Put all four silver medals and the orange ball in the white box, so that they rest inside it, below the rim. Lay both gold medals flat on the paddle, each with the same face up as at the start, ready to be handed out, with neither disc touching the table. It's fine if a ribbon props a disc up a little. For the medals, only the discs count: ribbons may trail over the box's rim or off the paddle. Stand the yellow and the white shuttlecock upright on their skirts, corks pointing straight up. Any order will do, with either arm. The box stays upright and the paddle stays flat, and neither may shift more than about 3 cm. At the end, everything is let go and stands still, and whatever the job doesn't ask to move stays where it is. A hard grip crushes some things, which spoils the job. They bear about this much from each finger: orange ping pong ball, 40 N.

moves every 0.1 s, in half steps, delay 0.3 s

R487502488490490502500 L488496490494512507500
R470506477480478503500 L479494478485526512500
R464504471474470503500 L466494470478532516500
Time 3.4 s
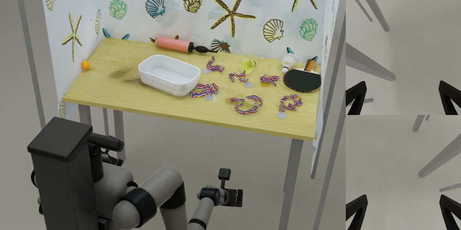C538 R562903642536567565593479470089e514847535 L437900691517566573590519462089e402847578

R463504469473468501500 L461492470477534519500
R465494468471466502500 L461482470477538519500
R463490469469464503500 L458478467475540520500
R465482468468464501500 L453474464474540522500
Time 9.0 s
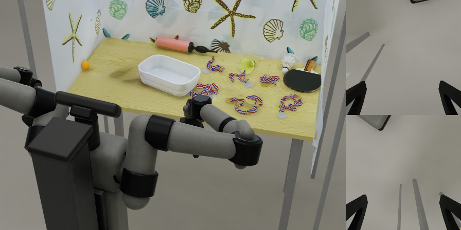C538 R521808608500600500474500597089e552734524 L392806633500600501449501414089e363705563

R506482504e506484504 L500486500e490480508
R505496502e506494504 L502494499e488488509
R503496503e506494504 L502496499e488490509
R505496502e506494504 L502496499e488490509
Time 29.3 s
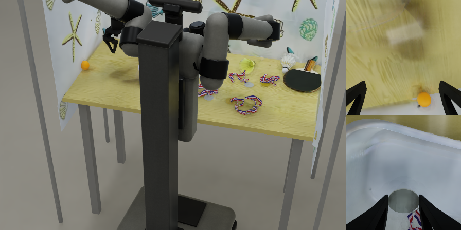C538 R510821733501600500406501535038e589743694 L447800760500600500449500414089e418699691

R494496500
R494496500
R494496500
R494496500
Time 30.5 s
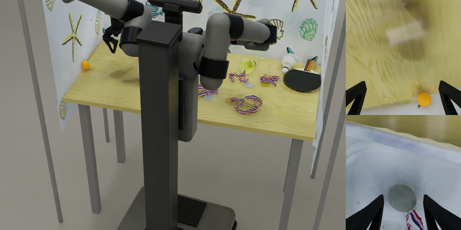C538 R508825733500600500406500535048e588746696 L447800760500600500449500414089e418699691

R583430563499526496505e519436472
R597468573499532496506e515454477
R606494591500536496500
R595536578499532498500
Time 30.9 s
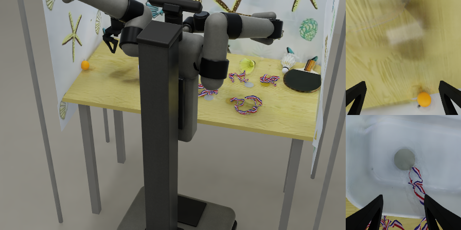C538 R515808740499600500410499543051e591739693 L447800760500600500449500414089e418699691

R579566565498528501500
R553586540498516501500
R530588525498508501500
R507568508
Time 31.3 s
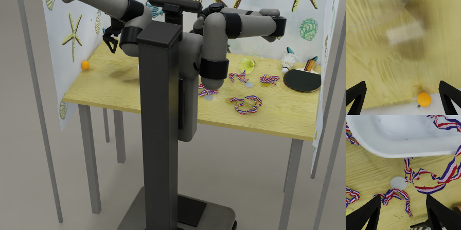C538 R534809757501600501422500563055e593736691 L447800760500600500449500414089e418699691

R498554501
R500528500
R499510498
hold
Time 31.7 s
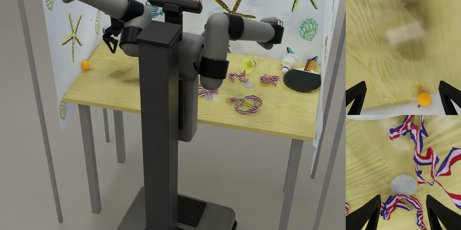C538 R540824762501600501427500568055e592744693 L447800760500600500449500414089e418699691

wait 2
R499500498500508500500
R497500499500518500500
R496500500498536501500
R488500496499544503500
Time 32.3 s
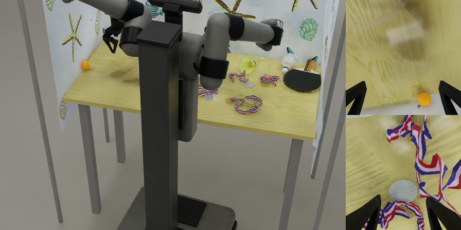C538 R540827762501600500427500569055e592746693 L447800760500600500449500414089e418699691

R487500494498552501500
R484502491496556501500
R483500494497558503500
R483500494499558503500
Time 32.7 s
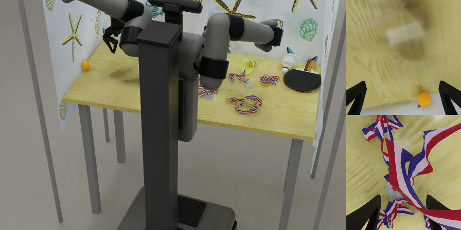C538 R540827764501600502448499586055e591747693 L447800760500600500449500414089e418699691

R483500494498552501500
R480500497499548503500
R482498496499536503500
R486498497499528503500
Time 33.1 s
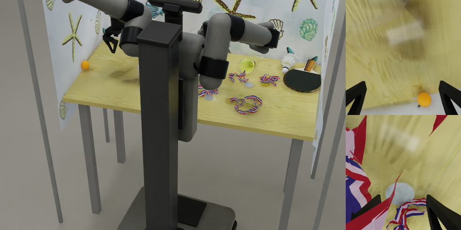C538 R539828763501600501484499599055e589750695 L447800760500600500449500414089e418699691

R492496501499514503500
R494496500
hold
hold
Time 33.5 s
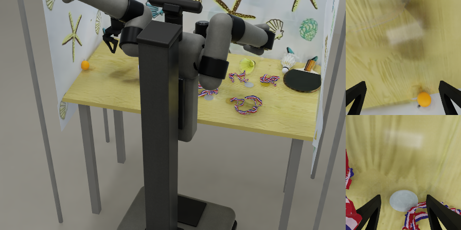C538 R537828763501600500512499599055e586754698 L447800760500600500449500414089e418699691

hold
hold
hold
R499504498
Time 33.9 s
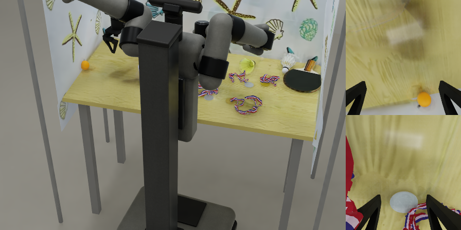C538 R536828763501600500512499599055e586754698 L447800760500600500449500414089e418699691

R502510499
R499512498
R501514502
R501512502
R503510501
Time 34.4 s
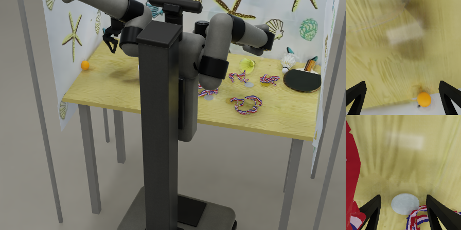C538 R536828762500600500513500599055e586754698 L447800760500600500449500414089e418699691

R503508501
R503510503
R501510502
R500500500
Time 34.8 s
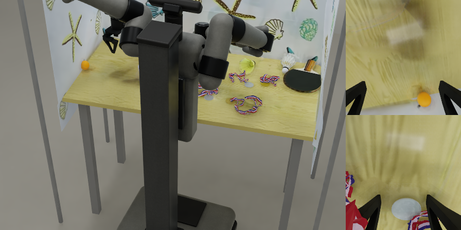C538 R535831762499600499513501599055e585756698 L447800760500600500449500414089e418699691

hold
hold
hold
R506496500
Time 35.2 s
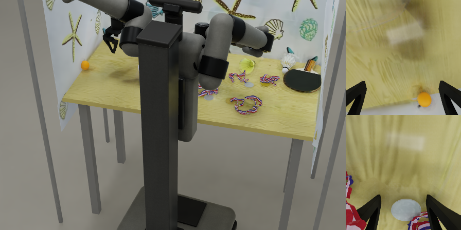C538 R535831762499600499513501599055e585756698 L447800760500600500449500414089e418699691

R510492498
R515494499
R519498499
R519498499
R517498500
R513500500500502500469
R509502501500502500469
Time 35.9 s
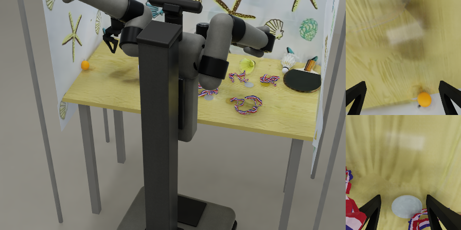C538 R537831762500600499513501599055e586756697 L447800760500600500449500414089e418699691

R507502502500500500481
R504500500500500500488
R502500499500500500488
R502500499500500500488
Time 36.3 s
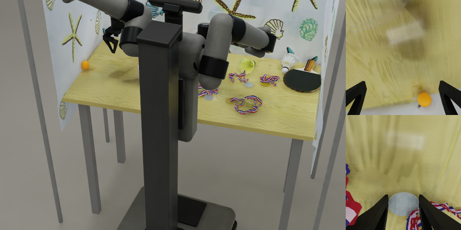C538 R538831762500600500513500599037e587755697 L447800760500600500449500414089e418699691

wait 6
R501474497
R497448497
R477410489500496500490
R457384482500490500490
R425390464500466500490
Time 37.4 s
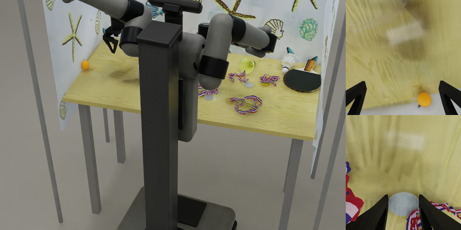C538 R539830761500600500513500599037e588754696 L447800760500600500449500414089e418699691

R407408451502450499490
R396446438499438498490
R392476433497434499490e469458520
R393514435499432498490e461480527
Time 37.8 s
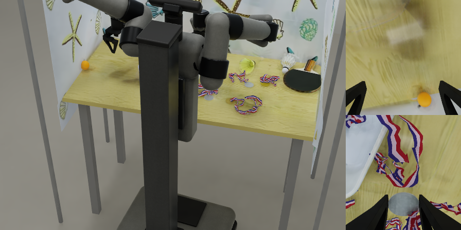C538 R529810757499600501499499600037e587743697 L447800760500600500449500414089e418699691

R395536441502434499490
R418566456502454499490
R438582470500472500490
R470574488500488500514
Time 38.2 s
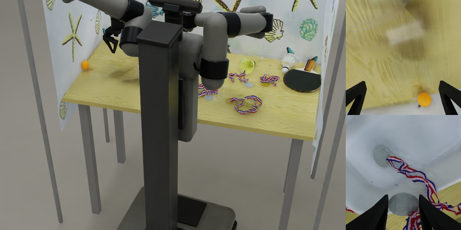C538 R509809744500600499455501589037e582738700 L447800760500600500449500414089e418699691

R483556494500496500513
R489526500502498499510
R494506500
R496496501
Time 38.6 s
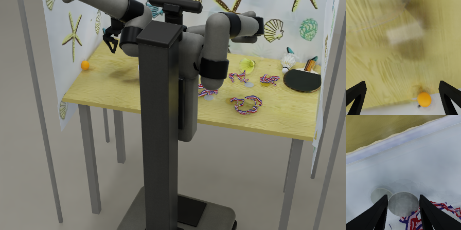C538 R499824738500600499440501580043e576745705 L447800760500600500449500414089e418699691

R496496501
R496496501
R496496501
R496498501
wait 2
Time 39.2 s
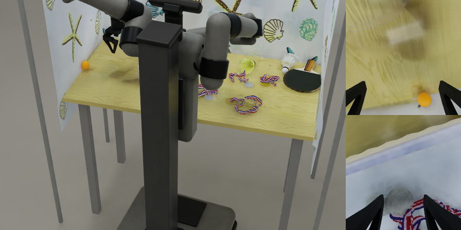C538 R499826738500600499440501580048e575747705 L447800760500600500449500414089e418699691

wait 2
R504474500
R509448501
R534418500500510500500
R561406497498520501500
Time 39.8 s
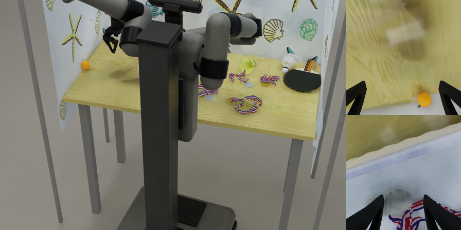C538 R498826738500600499439501579048e575747705 L447800760500600500449500414089e418699691

R604426494497538499500
R632448494497550497500
R648476490497556497505
R647490493497558499505
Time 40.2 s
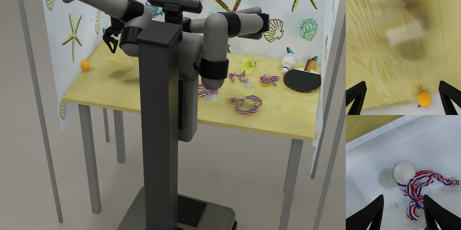C538 R505811739499600502447498585048e582738700 L447800760500600500449500414089e418699691

R644504492498558501505
R641516491499556503500
R638530488499556503500
R636536488498556501500e530498431
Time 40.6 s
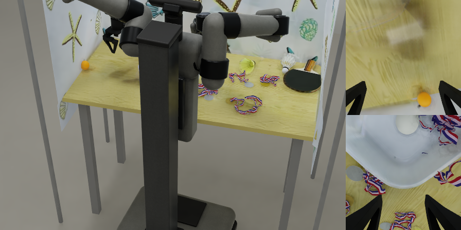C538 R534806738501600501482500598053e596732684 L447800760500600500449500414089e418699691

R632546488496552501500e524504442
R636552493498552501500
R617558489498544501500
R596562484496534501500
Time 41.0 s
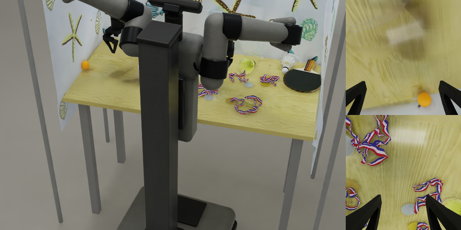C538 R560812737500600501519499598054e604733670 L447800760500600500449500414089e418699691

R558554489496518501500
R532544495499506503500
R508522499
R503506501
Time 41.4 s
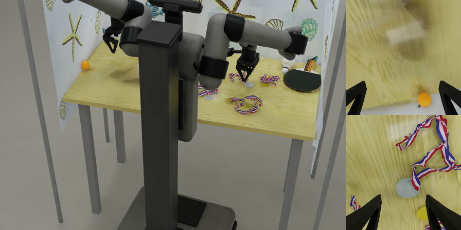C538 R582823736501600500545500589054e607737663 L447800760500600500449500414089e418699691

R503496503
R503496503
R503496501
R503496501
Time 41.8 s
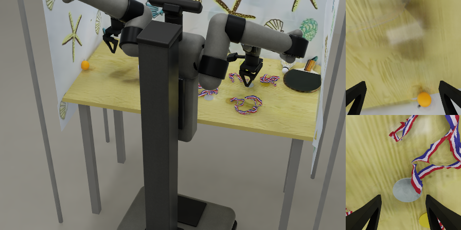C538 R584828735500600499546501589054e607740662 L447800760500600500449500414089e418699691

hold
hold
hold
hold
R497506503
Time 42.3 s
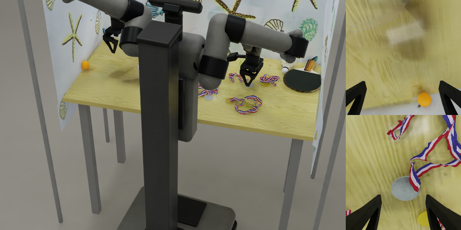C538 R585827735500600500547500588054e608740662 L447800760500600500449500414089e418699691

R496510506
R498510505
R496510508
R496512508
R498510505
R497506503
R500506504
